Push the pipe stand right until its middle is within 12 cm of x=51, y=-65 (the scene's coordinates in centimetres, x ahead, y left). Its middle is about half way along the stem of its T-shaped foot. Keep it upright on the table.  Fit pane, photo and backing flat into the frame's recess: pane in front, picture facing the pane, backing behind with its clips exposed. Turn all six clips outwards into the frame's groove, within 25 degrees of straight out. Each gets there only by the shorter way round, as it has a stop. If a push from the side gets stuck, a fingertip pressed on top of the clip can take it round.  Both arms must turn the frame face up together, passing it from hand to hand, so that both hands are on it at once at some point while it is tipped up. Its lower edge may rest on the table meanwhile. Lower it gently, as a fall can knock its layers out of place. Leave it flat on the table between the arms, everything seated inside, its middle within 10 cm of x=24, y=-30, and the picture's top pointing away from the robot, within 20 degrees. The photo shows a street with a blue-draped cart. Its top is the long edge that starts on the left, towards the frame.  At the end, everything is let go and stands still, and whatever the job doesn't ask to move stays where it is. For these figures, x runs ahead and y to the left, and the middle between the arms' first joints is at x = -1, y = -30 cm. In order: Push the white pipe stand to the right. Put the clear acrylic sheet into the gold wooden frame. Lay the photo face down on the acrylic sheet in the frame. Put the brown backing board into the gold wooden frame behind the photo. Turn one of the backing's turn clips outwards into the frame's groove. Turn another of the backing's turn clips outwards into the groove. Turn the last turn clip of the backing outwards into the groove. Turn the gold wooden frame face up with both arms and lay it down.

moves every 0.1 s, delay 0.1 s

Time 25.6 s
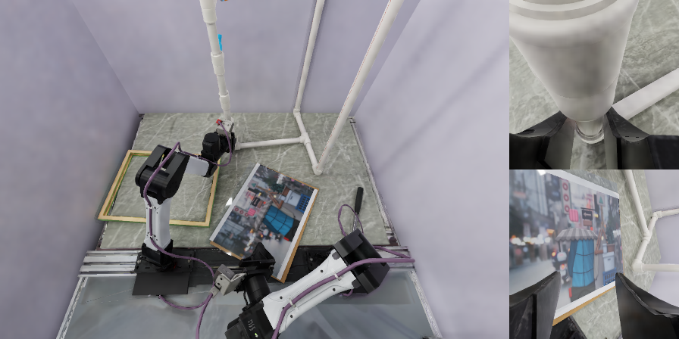C559 R507675285467537587534418547051 L485699416540521589592496460025

R491510488507491486500 L550496499502504502490
R492514490506491486500 L551496497502503502490
R488519487506490485500 L556496498502504502490
R490517489505491487500 L549496497502504502490
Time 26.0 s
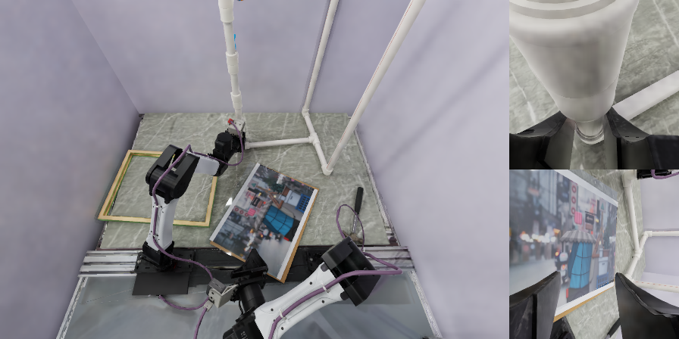C559 R504678282465536586519413545051 L496699417539521590592496461025

R491520490504491488500 L552497495502504502490
R492523492504491488500 L553496493502504503490
R492530492504491487500 L558496494501504503490
R496529495504492488500 L550497493501505503490
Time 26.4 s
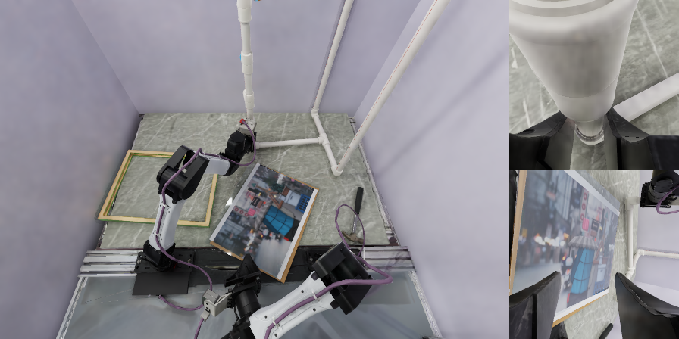C559 R500684279462537585508410543051 L507699417539520590592496461025

R500536497504494490500 L549497491501505503490
R501541499502496493500 L547497490501505503490
R502534500502498495500 L539497492501505503490
R503533501501499496500 L531497492502505503531
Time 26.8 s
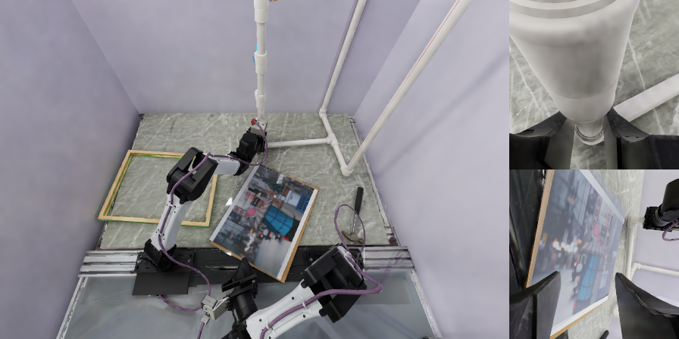C559 R498693278460537584500409541051 L518699417539521590592496461025

R503527501501499497500 L522497491501506503531
R505520502 L511493479501505503529
R506514503501499496500 L499488470501503502500
R507509503501499496500 L489485465
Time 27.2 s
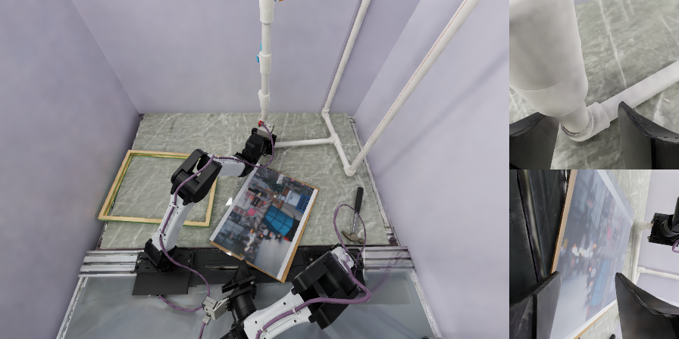C559 R497699278460538584500409541051 L523699415542521588591497458055

R506505503501499496500 L487471463496501502500
R507505503502500496500 L491453469493500502500
R508504504502500496500 L488449472488499504483
R507504504502500496500 L483460468482499507483
